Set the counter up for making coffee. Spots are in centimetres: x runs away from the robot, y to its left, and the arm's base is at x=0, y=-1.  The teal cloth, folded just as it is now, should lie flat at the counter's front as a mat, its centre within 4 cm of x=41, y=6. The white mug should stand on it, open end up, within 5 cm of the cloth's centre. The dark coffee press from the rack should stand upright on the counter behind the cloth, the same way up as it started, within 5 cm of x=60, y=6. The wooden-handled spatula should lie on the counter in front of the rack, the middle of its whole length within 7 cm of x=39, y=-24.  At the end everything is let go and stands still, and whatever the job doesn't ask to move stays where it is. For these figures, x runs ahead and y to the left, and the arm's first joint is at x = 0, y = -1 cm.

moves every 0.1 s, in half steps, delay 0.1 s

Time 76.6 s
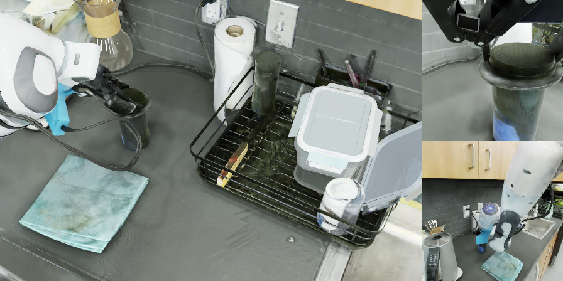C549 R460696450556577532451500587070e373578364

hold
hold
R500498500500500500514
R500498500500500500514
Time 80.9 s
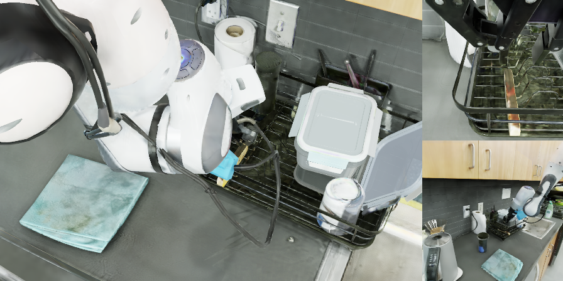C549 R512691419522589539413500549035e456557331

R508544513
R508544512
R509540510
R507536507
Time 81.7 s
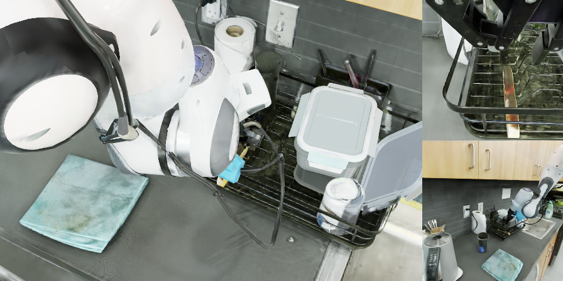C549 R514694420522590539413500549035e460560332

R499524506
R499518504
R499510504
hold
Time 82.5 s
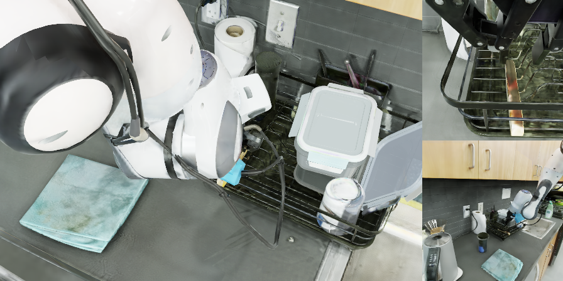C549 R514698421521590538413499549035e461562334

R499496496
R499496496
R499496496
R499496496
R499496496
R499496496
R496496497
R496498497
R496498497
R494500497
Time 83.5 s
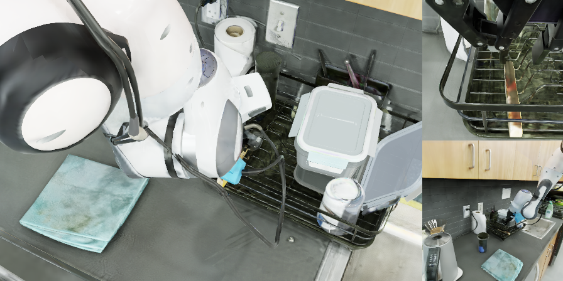C549 R514697421521590538413500549035e461562334

R496500497
hold
hold
hold
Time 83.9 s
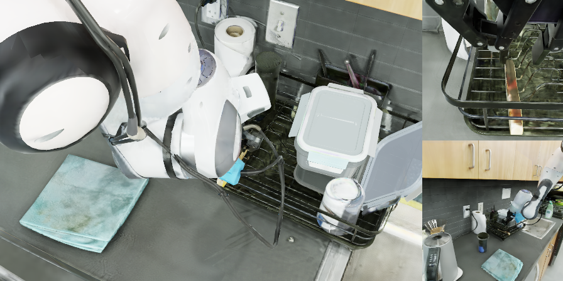C549 R514697420521590538413500549035e461562334

hold
R498522512500498500500
R498540522
R498542524
R503550533
R510550538
R516550539506498499500
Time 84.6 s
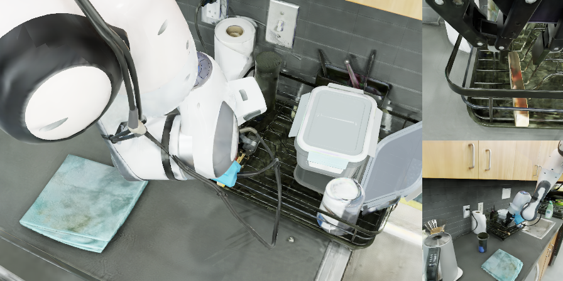C549 R512702421520591535413501548035e461564338

R518548539508498499500
R516544537508498499500
R516540535508498499500
R515536533506498499500
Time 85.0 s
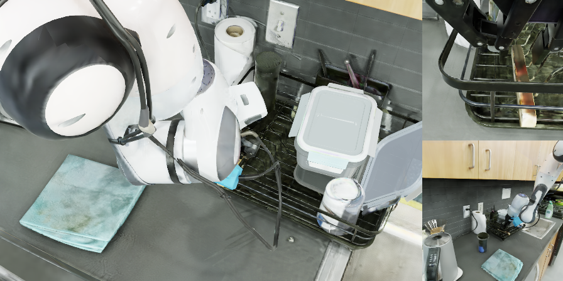C549 R513707423520591536412501548035e462567341

R515534533506500499500
R513532533506500499500
R511530530506500499500
R511524528506500499500
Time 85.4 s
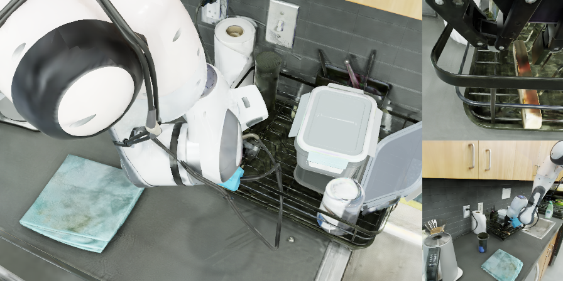C549 R514709425520591536412501548035e463569343

R512520524506500499500
R510516522506500499500
R511514520506500499500
R509514520506500499500
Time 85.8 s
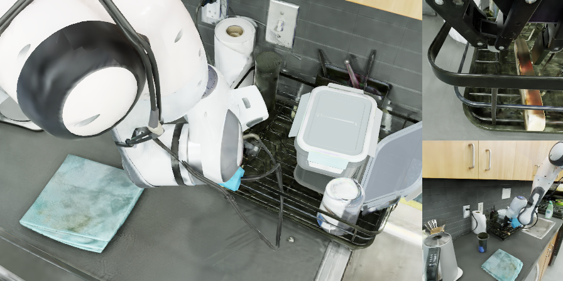C549 R514710425520591536412501548035e464571344

R509514520506500501500
R507516517
R506512513
R502506511
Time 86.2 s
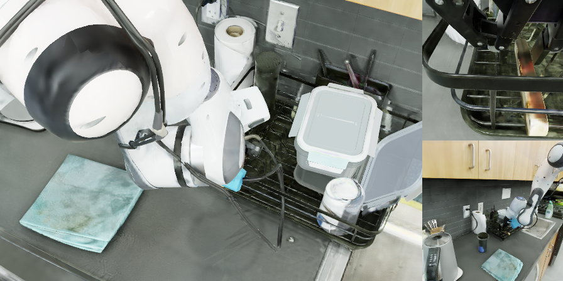C549 R515712427520590538412500548035e465572345

R501500506
hold
hold
hold
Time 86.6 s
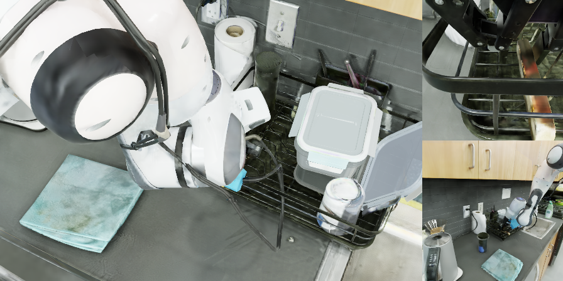C549 R515712428520590539412499548035e465573345

R499500496
R497500495
R497498493
R497498493
R497500493
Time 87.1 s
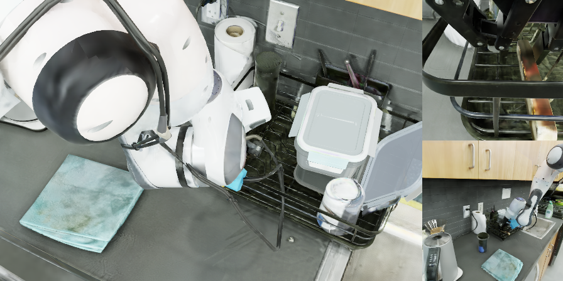C549 R515712428520590539412499548035e465574345

R497500493
R497500495
R497500495
R497500495
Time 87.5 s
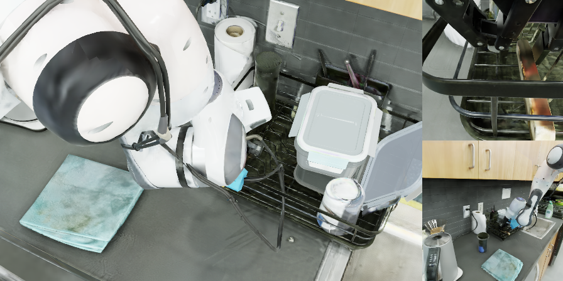C549 R515712428520590539412499548035e466574345

R497500495
R499500496
R499498496
R499498496500500500466
R499498496500500500466
R499498496500500500468
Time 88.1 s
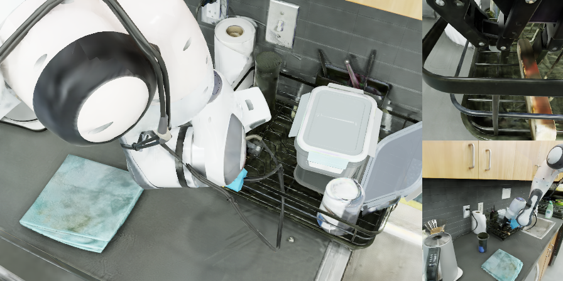C549 R515712428519590538412499548023e466574345

R500496498500500498478
R502494500500500498484
R502494500500500498484
R502494502500500498484
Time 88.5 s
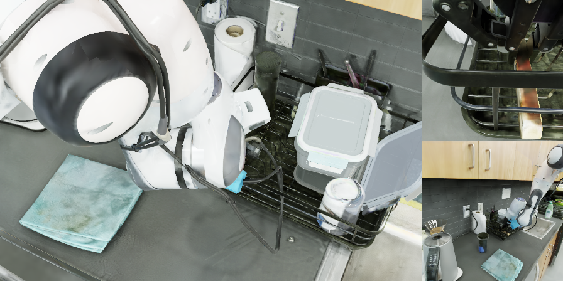C549 R515712427519590538412499548017e466573345

R502496502
R502496502
R501498504
R501498504
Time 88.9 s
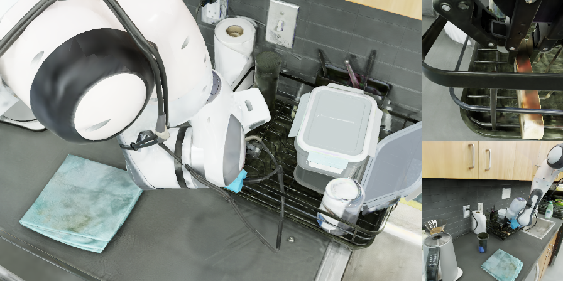C549 R515712427520590538412500547016e465573345

R509494520
R518490536
R521466542
R525446545
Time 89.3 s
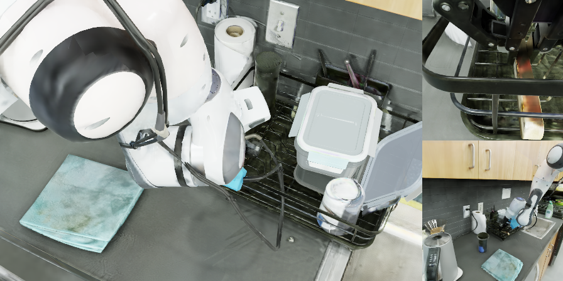C549 R515711429520590538412500548016e465572344

R522410528
R517382509
R507364481496504497490
R495356457490508496490
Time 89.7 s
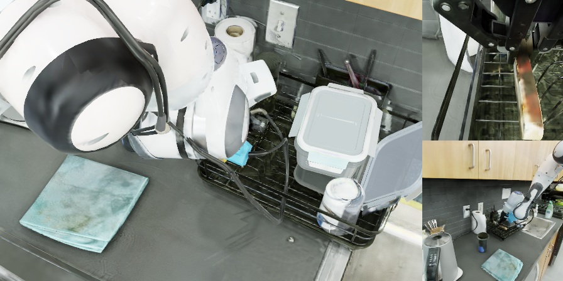C549 R518696435521589540412499548016e463566338

R480394426483516491490
R470432404478522488490
R468466403478526488490
R468480401478528486490
